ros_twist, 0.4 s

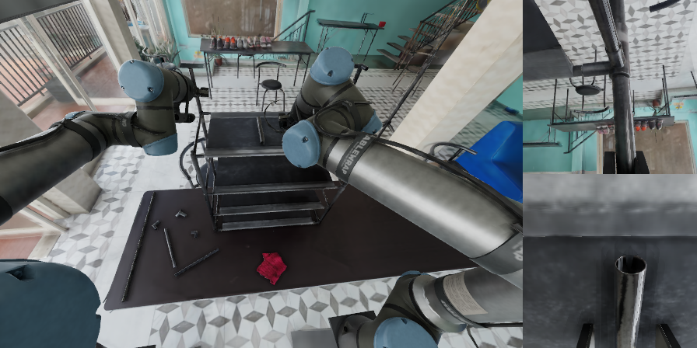R 611 -200 563, 50 -1 -87, 0 100 0, 46. L 738 132 632, 85 -15 -51, 18 98 0, 15. Camera 75 1 952, 64 -12 -76, -12 -99 6

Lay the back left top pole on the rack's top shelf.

right_twist: {linear: {x: 0.000, y: 0.000, z: 0.010}, angular: {x: 0.00, y: 0.01, z: 0.00}}
right_gripper: {position: 0.046}
left_twist: {linear: {x: 0.001, y: -0.001, z: 0.054}, angular: {x: 0.00, y: 0.00, z: 0.00}}
left_gripper: {position: 0.000}
